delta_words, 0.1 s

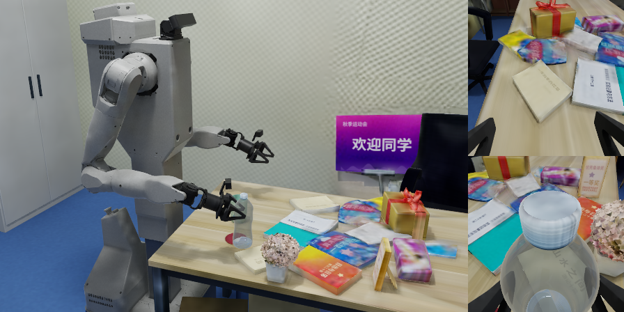R 29 764 1493, 93 36 3, 3 1 -100, 64. L 162 727 1967, 87 36 -33, -35 0 -94, 89. Camera 948, 0 34 94, 100 0 0

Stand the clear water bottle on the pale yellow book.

R right 28 up 11 near 6 tipright 1 close 6 L left 1 down 1 near 2
